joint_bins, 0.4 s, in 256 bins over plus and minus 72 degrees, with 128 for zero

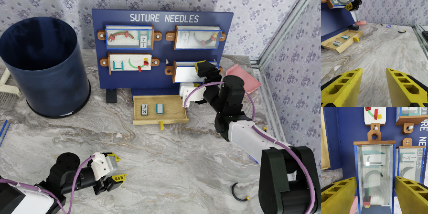R joints 5 104 60 29 -17 -90, 521 -211 180, 90 36 -26, 27 1 96, 70. L joints -36 98 17 58 31 13, 241 35 55, 35 -87 -35, -93 -38 0, 46. Camera -1 2 841, 51 -11 -85, -4 -99 11

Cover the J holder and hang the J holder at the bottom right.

128 128 128 128 128 128 157 128 128 128 128 128 128 127
